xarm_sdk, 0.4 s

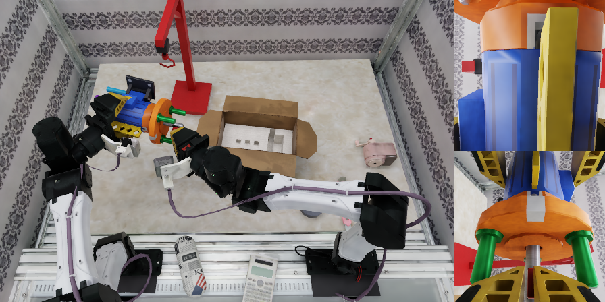R 235 137 319, 74 67 -6, 14 -7 99, 5. L 291 259 329, 81 -57 -14, -13 6 -99, 86. Camera -169 3 956, 49 2 -87, 0 -100 -2
right.set_servo_cartesian([235.3, 136.7, 319.1, 93.2, -8.4, 132.0])
right.set_gripper_position(46)
left.set_servo_cartesian([291.2, 258.9, 329.1, -98.0, -1.1, -124.9])
left.set_gripper_position(787)

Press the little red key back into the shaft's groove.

right.set_servo_cartesian([251.5, 127.2, 319.6, 93.2, -8.4, 129.7])
right.set_gripper_position(0)
left.set_servo_cartesian([290.1, 258.1, 329.0, -98.0, -1.2, -125.2])
left.set_gripper_position(418)
